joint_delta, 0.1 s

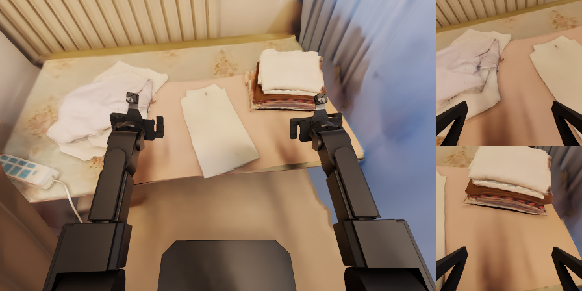R joints -7 9 1 -85 1 1 35, 614 -270 200, 84 -8 -54, 1 -98 17, 99. L joints 7 -9 0 86 0 -1 -34, 617 272 215, 86 9 -50, 1 -99 -16, 99. Torso joints 60. Base. Camera 218 26 710, 51 0 -86, -1 -100 -1

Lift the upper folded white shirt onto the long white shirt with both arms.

B510502496
